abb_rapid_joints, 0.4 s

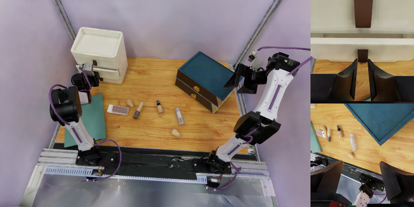R joints -27 99 116 -92 -38 -19, 313 -359 302, 45 45 -77, 6 -88 -48, 85. L joints 17 107 46 49 22 5, 485 392 115, 98 -9 -20, -10 -100 0, 20. Camera -182 6 949, 51 1 -86, 5 -100 3
T_ROB_R: MoveAbsJ [-27.2,99.3,115.9,-92.4,-37.7,-18.8], vmax, fine, tool0;
T_ROB_R: g_MoveTo 85.1;
T_ROB_L: MoveAbsJ [17.4,107.2,45.8,49.1,22.1,4.9], vmax, fine, tool0;
T_ROB_L: g_MoveTo 19.9;

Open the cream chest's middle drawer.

T_ROB_L: MoveAbsJ [22.6,97.9,33.6,51.9,28.3,5.9], vmax, fine, tool0;
T_ROB_L: g_MoveTo 0.6;
